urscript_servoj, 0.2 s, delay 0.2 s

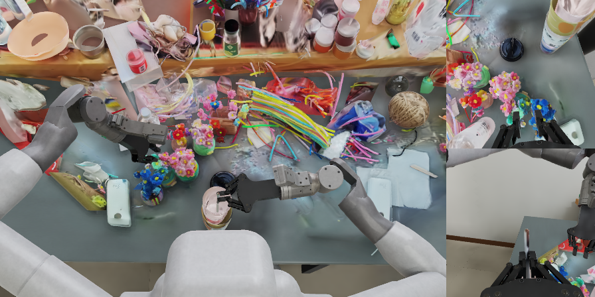R joints 25 55 -44 -115 52 -3 54, 266 15 373, -16 99 1, 98 16 9, 5. L joints -118 54 131 -92 -51 7 -65, 411 193 261, -9 -49 -87, -98 18 0, 22. Camera 21 5 1315, 36 0 -93, 1 -100 0
servoj([0.4291, 0.9532, -0.7627, -2.0020, 0.9090, -0.0607, 0.9398]) # right
rq_move(236) # right
servoj([-2.0540, 0.9450, 2.2920, -1.5974, -0.8843, 0.1240, -1.1396]) # left
rq_move(178) # left

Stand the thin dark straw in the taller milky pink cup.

servoj([0.4290, 0.9492, -0.7659, -1.9945, 0.9090, -0.0610, 0.9473]) # right
rq_move(151) # right
